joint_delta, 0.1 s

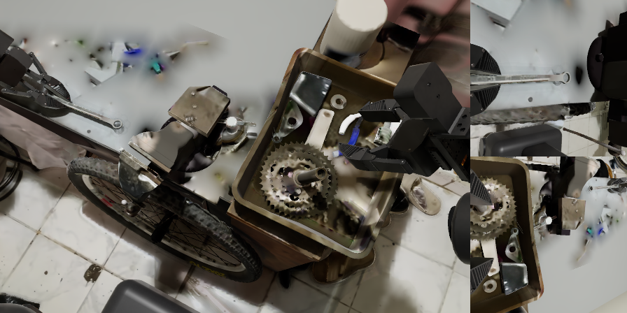R joints -84 -55 63 -100 -33 47 72, 525 -169 999, 13 61 -78, 99 -12 7, 61. L joints -38 69 -49 -58 32 -24 -84, 406 428 760, 3 -71 -70, -100 -4 0, 12. Camera 233 -100 1569, 28 13 -95, 46 -89 1

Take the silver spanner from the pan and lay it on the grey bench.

R500500500500500500500501 L501490499516495491502488
